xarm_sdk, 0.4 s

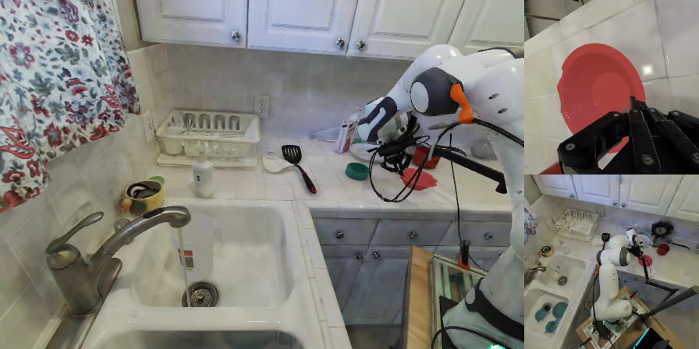R 220 -591 43, -56 -3 -83, 78 30 -55, 3. Camera 312 532 569, 39 -76 -51, -87 -49 6
arm.set_servo_cartesian([219.7, -590.9, 42.6, -146.5, -8.3, 105.4])
arm.set_gripper_position(31)

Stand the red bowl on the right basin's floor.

arm.set_servo_cartesian([250.0, -552.2, 108.5, -147.0, -8.6, 108.2])
arm.set_gripper_position(0)
